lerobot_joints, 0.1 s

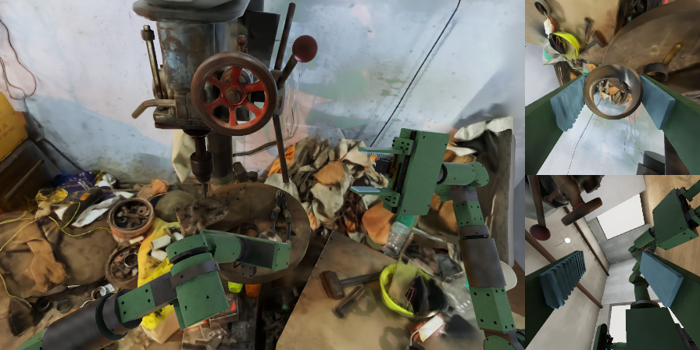R joints 140 -102 -85 -73 91 93 57, 468 11 624, -16 97 20, -40 12 -91, 63. L joints -128 -63 148 -134 -28 85 125, 483 164 402, 51 -47 -73, 45 86 -23, 55. Camera 110 236 918, 77 -11 -63, -10 -99 4
{"right_j1.pos": 140.5, "right_j2.pos": -102.1, "right_j3.pos": -84.9, "right_j4.pos": -73.1, "right_j5.pos": 91.4, "right_j6.pos": 92.7, "right_j7.pos": 56.7, "right_grip.pos": 73, "left_j1.pos": -127.5, "left_j2.pos": -63.2, "left_j3.pos": 148.4, "left_j4.pos": -133.9, "left_j5.pos": -27.7, "left_j6.pos": 85.1, "left_j7.pos": 125.1, "left_grip.pos": 64}

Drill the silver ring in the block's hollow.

{"right_j1.pos": 143.0, "right_j2.pos": -104.6, "right_j3.pos": -85.4, "right_j4.pos": -75.2, "right_j5.pos": 88.4, "right_j6.pos": 83.3, "right_j7.pos": 58.2, "right_grip.pos": 73, "left_j1.pos": -127.4, "left_j2.pos": -64.9, "left_j3.pos": 148.3, "left_j4.pos": -131.4, "left_j5.pos": -20.1, "left_j6.pos": 91.4, "left_j7.pos": 123.6, "left_grip.pos": 17}
